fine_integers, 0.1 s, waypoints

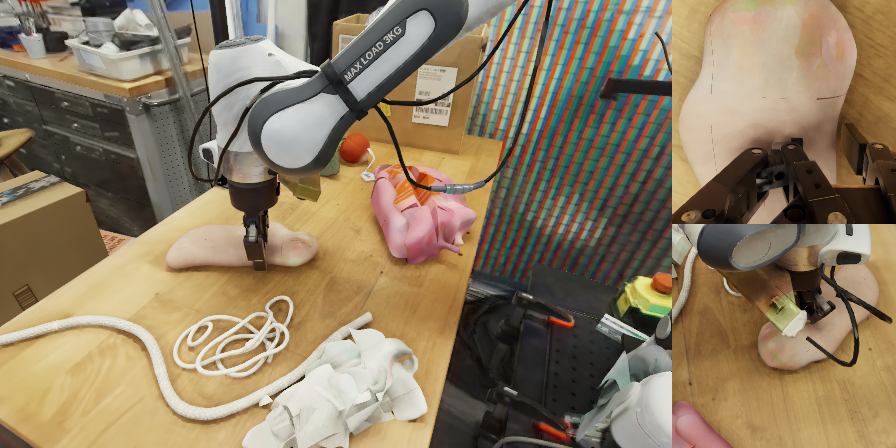R 644 153 18, -1 0 -100, -56 83 0, 32. Camera 291 539 447, 39 -72 -57, -87 -50 4
64377,15270,1762,9172,-29933,-3,3217

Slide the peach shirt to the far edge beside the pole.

63822,15399,1097,9551,-29899,-38,32
